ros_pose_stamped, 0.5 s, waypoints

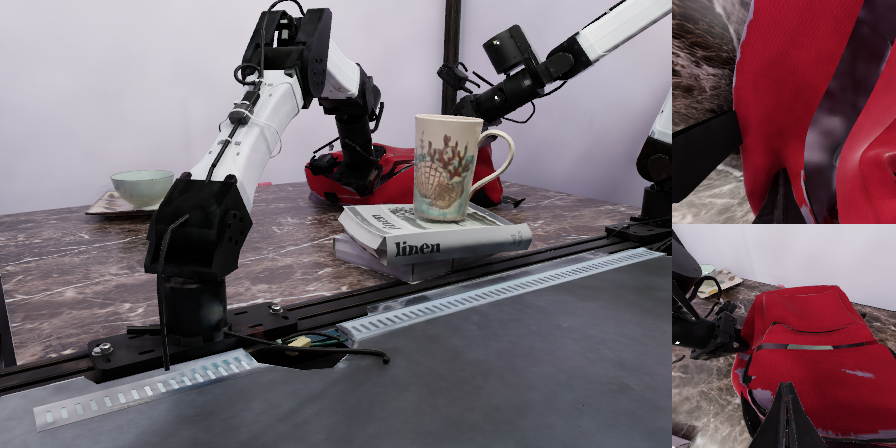R 333 -210 150, 79 33 -52, 38 -92 0, 4. L 399 -72 29, 34 -40 -85, 40 -75 52, 0. Camera -552 563 269, 83 -49 -25, -51 -86 -1
right_pose: {position: {x: 0.3328, y: -0.2097, z: 0.1503}, orientation: {x: -0.854, y: -0.171, z: -0.483, w: 0.096}}
right_gripper: {position: 0.0036}
left_pose: {position: {x: 0.3991, y: -0.0720, z: 0.0292}, orientation: {x: 0.929, y: 0.248, z: 0.117, w: 0.249}}
left_gripper: {position: 0.0000}

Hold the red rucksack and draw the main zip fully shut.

right_pose: {position: {x: 0.3269, y: -0.2074, z: 0.1460}, orientation: {x: -0.851, y: -0.201, z: -0.472, w: 0.112}}
right_gripper: {position: 0.0000}
left_pose: {position: {x: 0.3982, y: -0.0699, z: 0.0170}, orientation: {x: 0.931, y: 0.249, z: 0.112, w: 0.241}}
